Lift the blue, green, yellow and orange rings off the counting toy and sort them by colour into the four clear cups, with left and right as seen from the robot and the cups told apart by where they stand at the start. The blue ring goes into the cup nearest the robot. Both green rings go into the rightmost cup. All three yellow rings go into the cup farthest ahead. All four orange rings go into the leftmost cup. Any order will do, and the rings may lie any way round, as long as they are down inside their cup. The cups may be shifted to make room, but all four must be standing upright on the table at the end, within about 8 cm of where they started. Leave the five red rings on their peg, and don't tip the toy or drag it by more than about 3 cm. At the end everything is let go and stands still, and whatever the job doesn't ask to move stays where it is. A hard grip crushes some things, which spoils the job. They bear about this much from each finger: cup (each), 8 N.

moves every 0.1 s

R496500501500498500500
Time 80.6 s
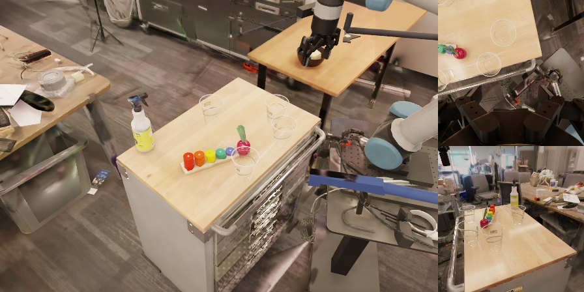C545 R577656502498600501585501553085

R484501503500493500500
R465503506500485500500
R445508507500477499500
R427515505500470499500
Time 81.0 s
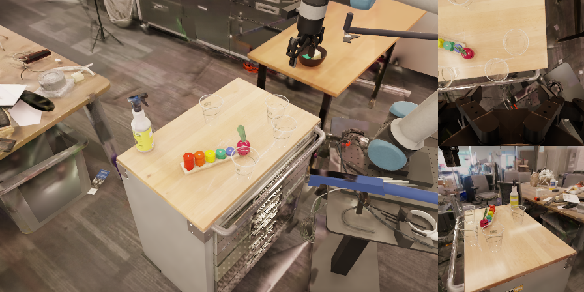C545 R563657504498600501573501569085

R413524499500464499500
R401534491500460499500
R395546480500458499500
R393558468500457498500
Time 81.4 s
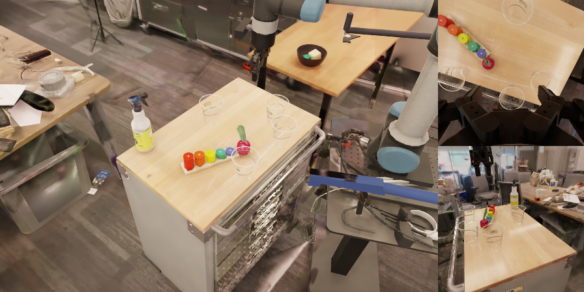C545 R532667502498600501538500593085

R396568456500457498500
R403576447500458498500
R416579441500462499500
R431578440500466499500
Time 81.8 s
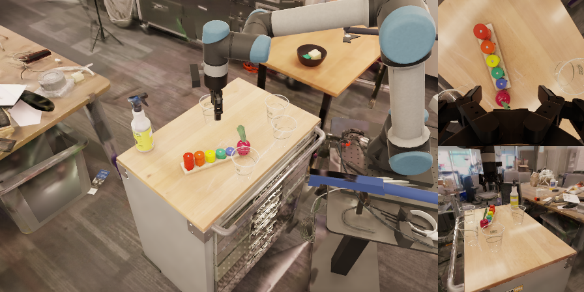C545 R494696482499600500481499598085

R448569445500471499500
R463555456500478499500
R479536471500486499500
R491518486500494499500
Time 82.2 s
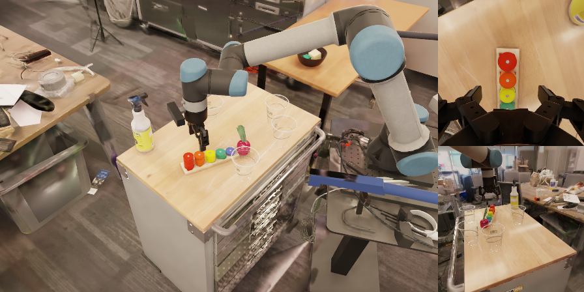C545 R481713468500600500457500590085

R499506496
R501503500
R501503500
R501503500
R501502500
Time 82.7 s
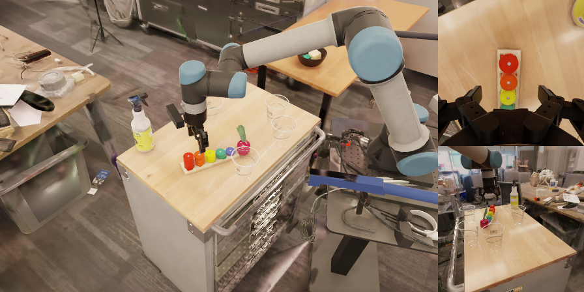C545 R480714467500600500456500590085

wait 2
R501521500500501500500
R503557500500502500500
R506572500500503500500
R505548500
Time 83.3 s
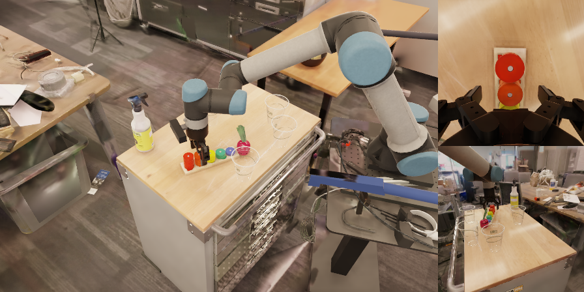C545 R482731467500600500458500591085

R502515500
hold
hold
hold
R500500501500500500460
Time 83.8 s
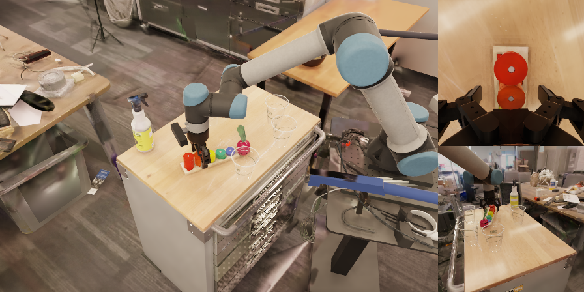C545 R482733467500600500459500591084

R500500500500500500460
R500500500500500500460
R500500500500500500460
R500499500500500500472
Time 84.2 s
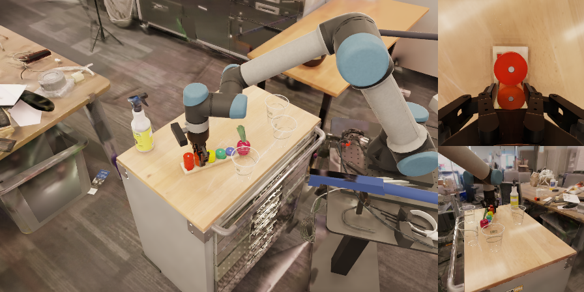C545 R482733467500600500459500591038

R500499500500500500482
R500500500500500500490
R500499500500500500490
R500495500500500500490
R500490500
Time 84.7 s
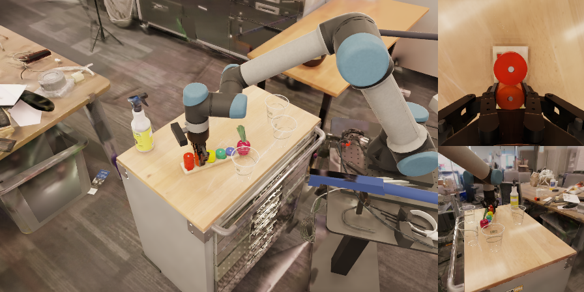C545 R482733467501600500459500591034

R499474500
R499459500
R500449500
R501448500
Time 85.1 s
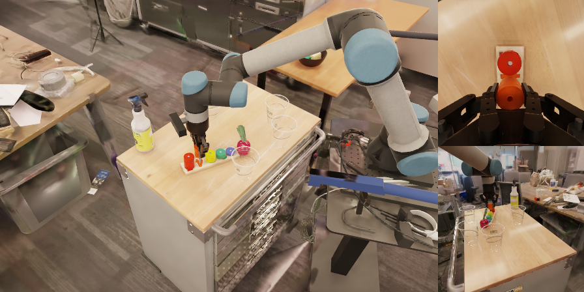C545 R482721467501600500459500591034

R507448497
R513448495
R511465495
R505482498
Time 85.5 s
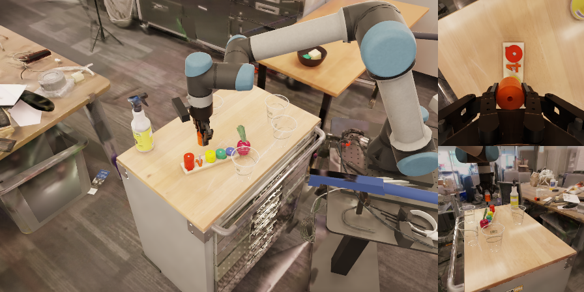C545 R486707466501600500459500591034

R500496499
R500496499
R500496499
R500497500
hold
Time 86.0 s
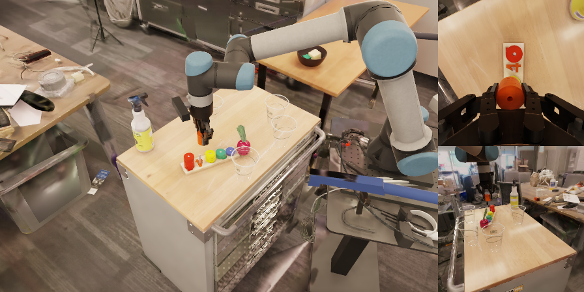C545 R486706466501600500459500591034

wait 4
R507499496
R526497488
R552496477
R572497470
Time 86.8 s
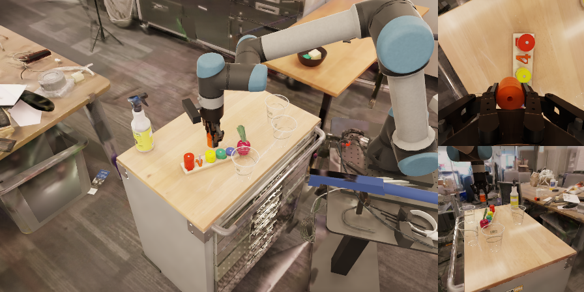C545 R497705461501600500459500591034

R580500469
R573503474
R552503483
R524502492
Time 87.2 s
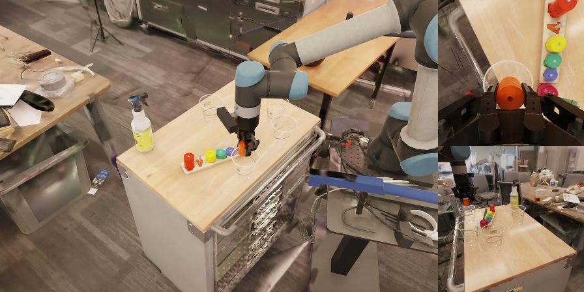C545 R521705452500600500459500591034

R506501498
hold
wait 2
R499509500
R498526500
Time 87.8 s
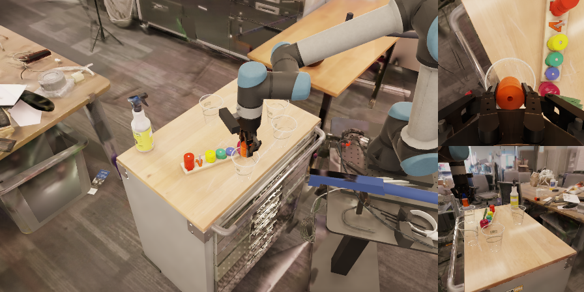C545 R521706452500600500459500591034

R498533500
R500524500
R500509500
R501503500
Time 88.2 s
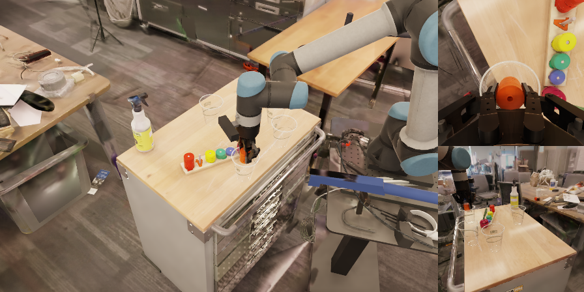C545 R521713452500600500459500591034

R500503500
R501503500
R500502500
hold
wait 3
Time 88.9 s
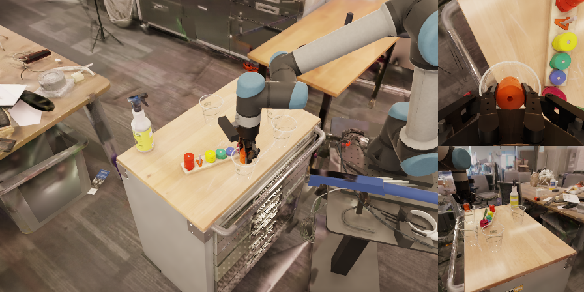C545 R521714452500600500459500591034

R500500500500500500514
hold
hold
R500500500500500500495
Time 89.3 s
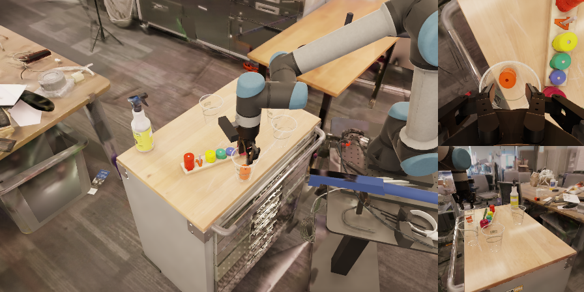C545 R521714452500600500459500591047

R500487500500500500491
R500473500500500500491
R500467500
R500472500
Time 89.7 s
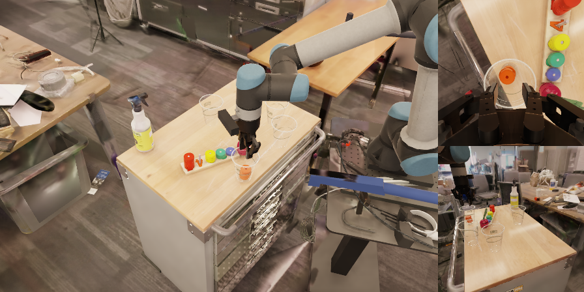C545 R521706452501600500459500591038

R496480502500500501518
R493483504500500501518
R493489504500500501517
R497494502
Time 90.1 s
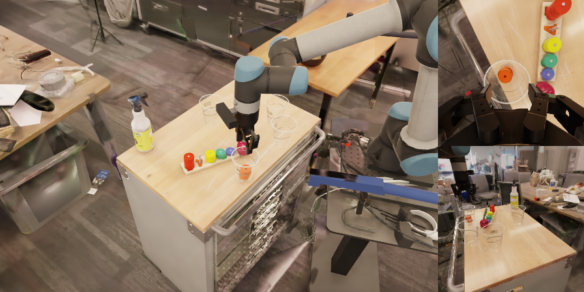C545 R519702453500600500459500591056

R499498501
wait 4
R481504510
R441517534
R408533557
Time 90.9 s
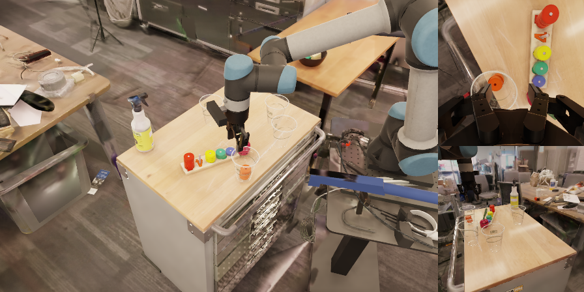C545 R507705460500600500459500591056

R415537558
R455523533
R488509510
R500502499
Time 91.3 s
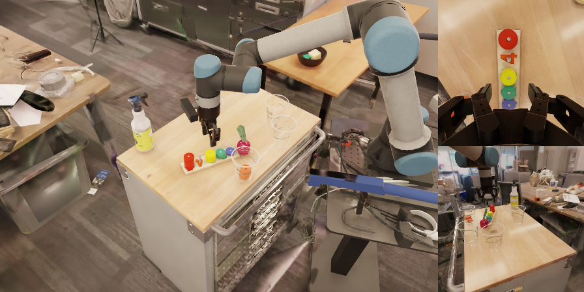C545 R491712472500600500459500591056

R500502499
R500502499
R500502499
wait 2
R500524500
R501565500
R503582499
R503555499
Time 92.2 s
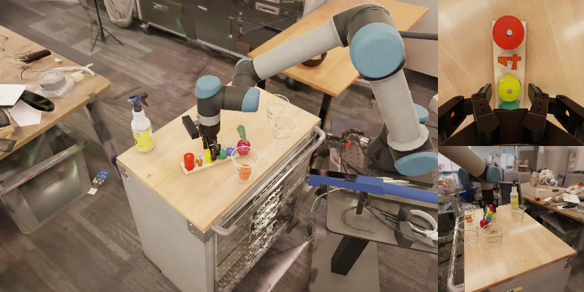C545 R491732471500600500459500591056

R502517499
hold
hold
hold
R501500500500500500468
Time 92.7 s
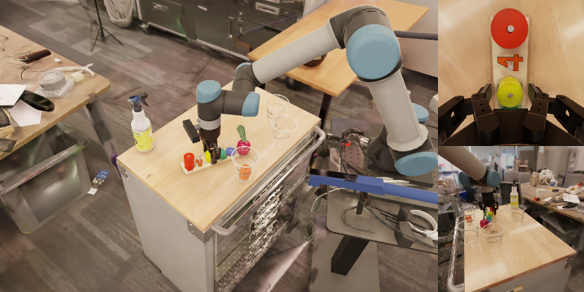C545 R491734471500600500459500591056

R501500500500500500468
R500499500500500500469
R500499500500500500485
R500499500500500500490
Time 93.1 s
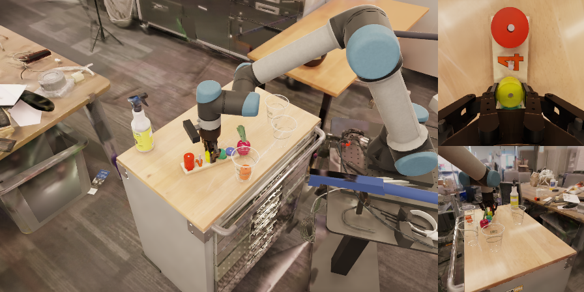C545 R492734471500600500459500591034

R500499500500500500490
R499494500500500500490
R499489500
R499473500
R499461500
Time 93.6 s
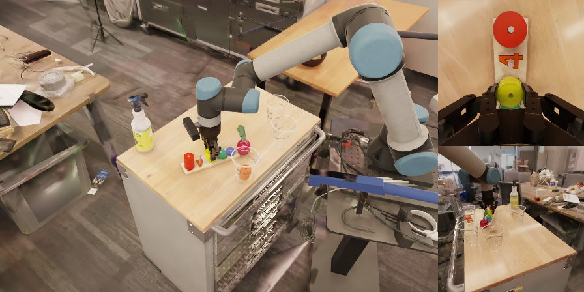C545 R492731471501600500459500591034

R499451502
R499451504
R499450510
R499450516
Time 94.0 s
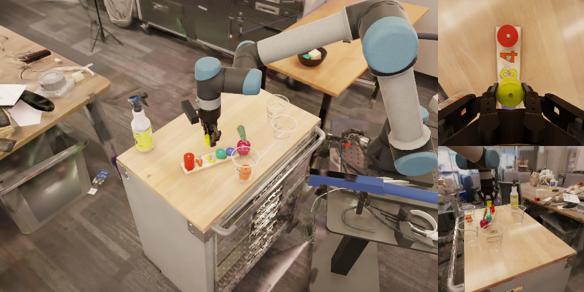C545 R492712473501600500459500591034

R499467514
R499484507
R499497502
R499498501
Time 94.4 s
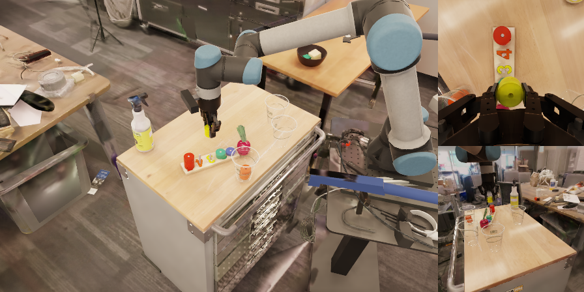C545 R492706476500600500459500591034

hold
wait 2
R496499531
R493499598
R498500659
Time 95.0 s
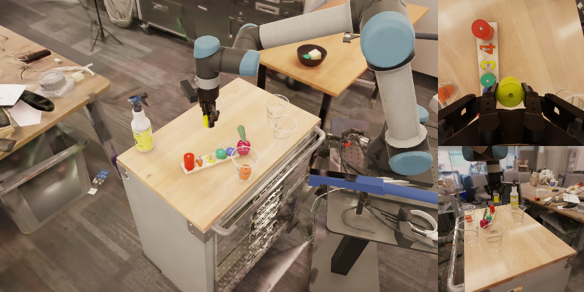C545 R490705487500600500459500591034

R503503620
R508504582
R505505530
R504504524
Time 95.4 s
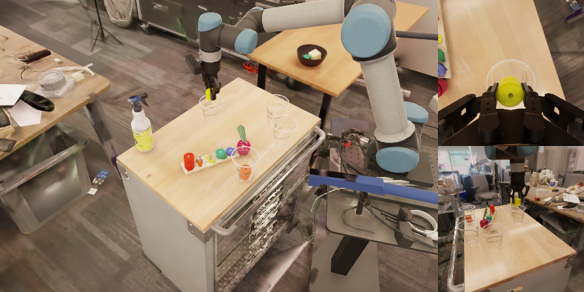C545 R492705525499600501459499591034

R501505500
R500504500
R500504500
R501505500
R501504500
R500503500
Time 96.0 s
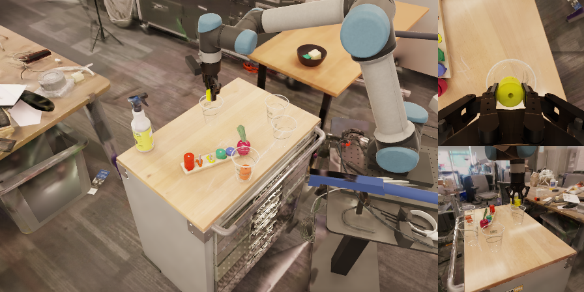C545 R492705525500600500459500591034

hold
hold
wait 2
R500509500
R500525502
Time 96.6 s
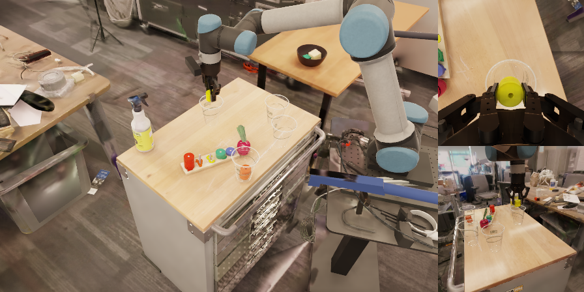C545 R492706525500600500459500591034

R500532502
R501522502
R501507501
hold
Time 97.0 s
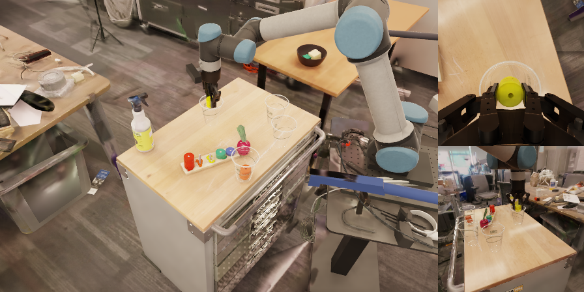C545 R492714525500600500459500591034

hold
hold
R500500500500500500514
hold
hold
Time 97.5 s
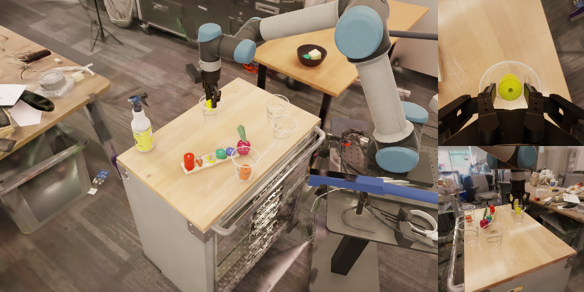C545 R492714525500600500459500591043

R500499500500500500495
R500486500500500500491
R500473500500500500491
R500467500
